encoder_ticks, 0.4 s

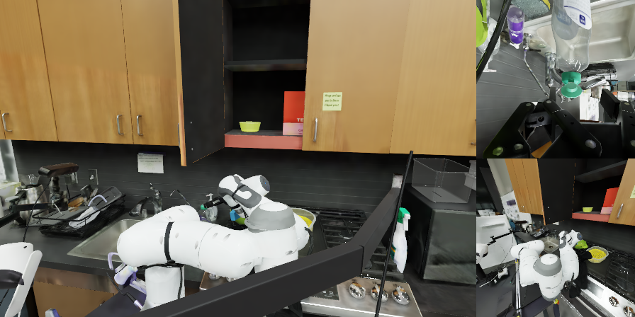R joints 84 -84 -94 -147 -39 143 -62, 466 165 375, 12 87 -49, -99 14 0, 63. Camera -487 -521 861, 85 48 -22, 49 -87 0
3006,1097,980,381,1604,3678,1346,63

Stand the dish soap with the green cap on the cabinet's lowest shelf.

3109,1161,925,389,1597,3787,1353,64
